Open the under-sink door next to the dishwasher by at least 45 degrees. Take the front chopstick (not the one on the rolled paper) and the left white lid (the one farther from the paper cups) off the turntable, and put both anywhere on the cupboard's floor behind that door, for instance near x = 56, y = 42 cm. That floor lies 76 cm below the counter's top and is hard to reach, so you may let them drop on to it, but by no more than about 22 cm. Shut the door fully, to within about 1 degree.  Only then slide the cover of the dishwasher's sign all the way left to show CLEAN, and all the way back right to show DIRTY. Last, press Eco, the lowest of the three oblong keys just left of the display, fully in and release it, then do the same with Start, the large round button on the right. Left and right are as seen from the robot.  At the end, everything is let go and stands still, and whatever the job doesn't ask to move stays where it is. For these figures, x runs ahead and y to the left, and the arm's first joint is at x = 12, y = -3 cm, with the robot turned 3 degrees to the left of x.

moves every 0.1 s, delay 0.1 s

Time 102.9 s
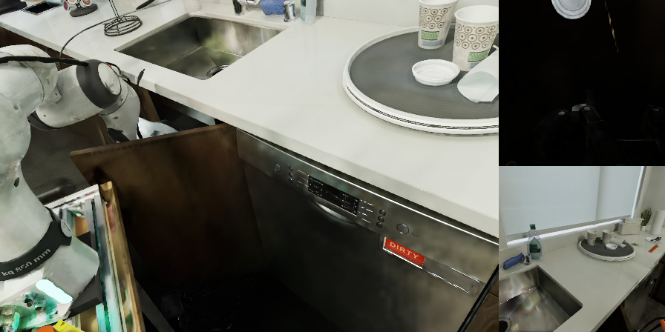C543 R410723495542587526435509575034e385577408

R464441435478508510489
R473451446482506507495
R474447443482506507500
R477443440483505507495
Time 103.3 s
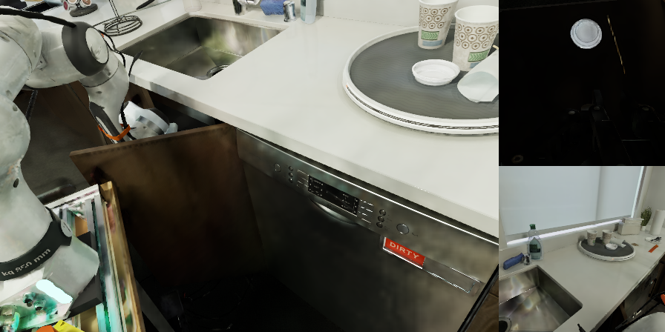C543 R402711484536593510438516577022e385557412

R476436437482505508494
R483446450486504506491
R487438452488503505495
R489433452489502505500
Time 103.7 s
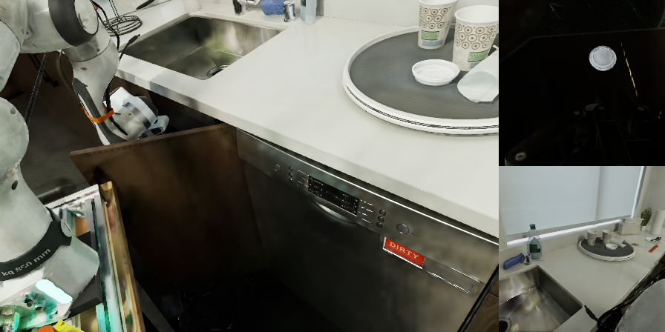C543 R397699472531595498439522576013e388540412

R492425450490500504494
R494438460492500503494
R498433461494499502500
R502429462496498502495
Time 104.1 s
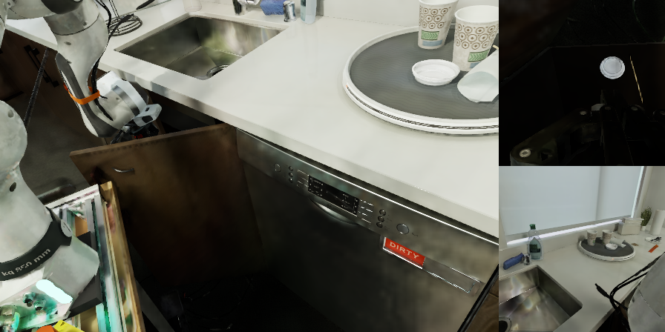C543 R395685465529596493438524575005e391525409

R506421460497497501495
R506436468498498501500
R511432469500496500500
R514429469502494499500
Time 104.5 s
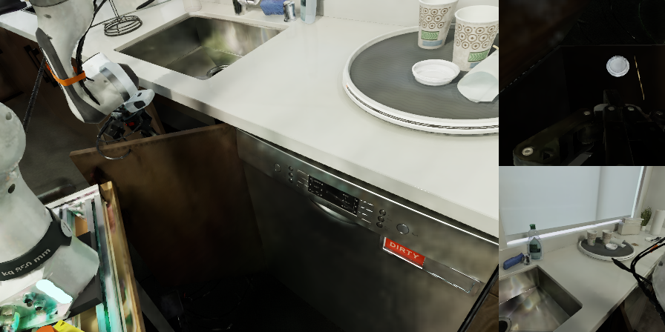C543 R398667457528596493435524572000e393507400

R520424469504492498500
R524418469506490497500
R519437474505492498500
R523438471506492497500
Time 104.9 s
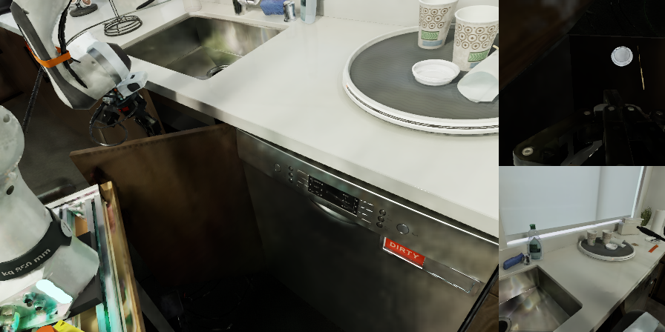C543 R403649452530595498431523569000e394492388

R526438469506490496500
R531436462506489495500
R535433455506488494500
R532441450504489494500
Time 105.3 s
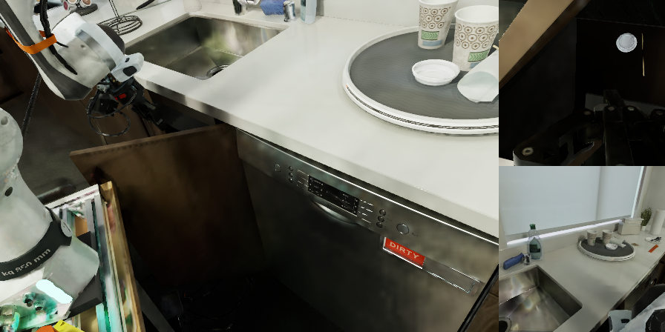C543 R411634445533594506426522563000e393481373

R527451449502490495500
R522460450501490496500
R514471462500493497500
R513480461499493497500
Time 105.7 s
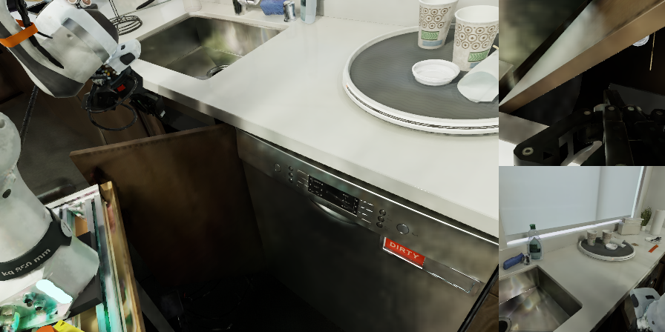C543 R420621433536593510421524557000e392472356

R514487459498493497500
R517491454497492497500
R514493463497494498500
R509504469497494500500
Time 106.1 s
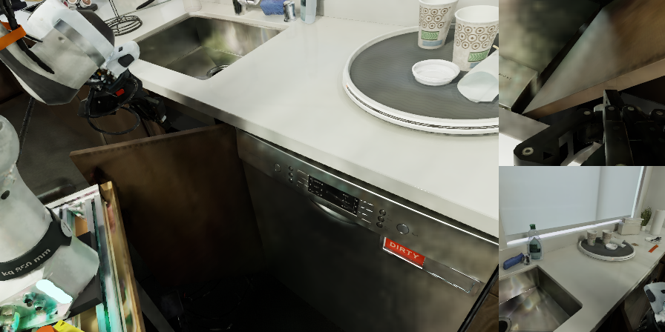C543 R424620422537592510418528551000e391470347

R504513476497494501500
R503520479496494501500
R503522482496495502500
R503518489497497501500
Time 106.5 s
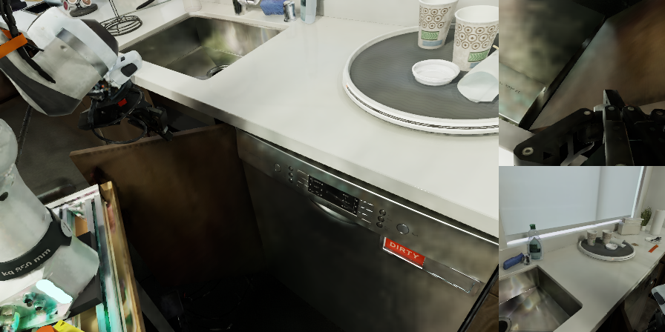C543 R425623414536593508415529544000e392470346

R501516496498499501500
R501514502499500501500
R501512506
R502511508501500501500
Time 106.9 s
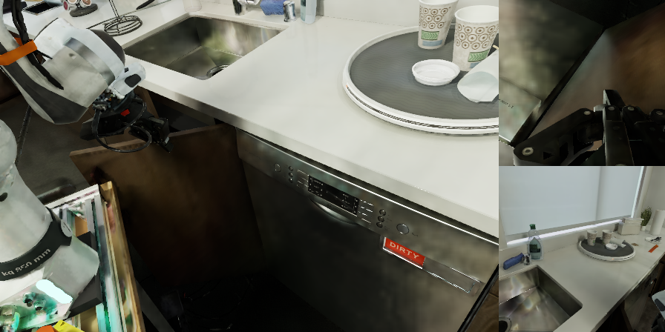C543 R424628411534594506413529541000e394471350

R503511508
R503511508
R503511508500500500500
R503509508
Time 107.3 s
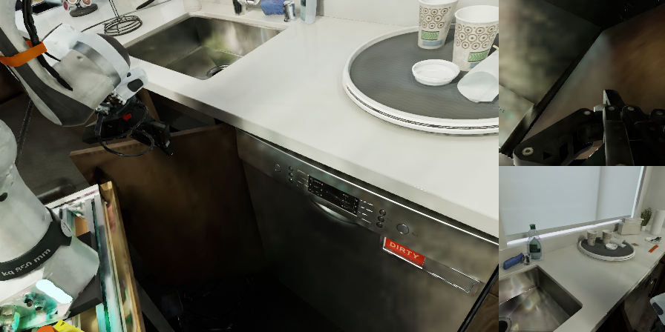C543 R423631411533594506413528540000e396472354

R504506508
R504503508
R503501507
R503499507
